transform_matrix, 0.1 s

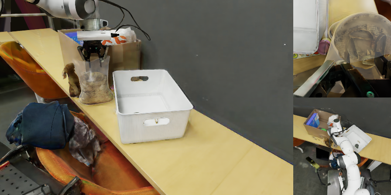R 758 183 199, 1 0 -100, -74 67 -1, 47. Camera 172 -446 549, 73 42 -54, 52 -85 5
matrix: -0.670 -0.742 0.011 0.758 -0.742 0.670 0.002 0.183 -0.009 -0.007 -1.000 0.199; gripper: 0.047

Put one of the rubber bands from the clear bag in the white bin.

matrix: -0.649 -0.761 0.003 0.767 -0.761 0.649 0.001 0.178 -0.003 -0.002 -1.000 0.173
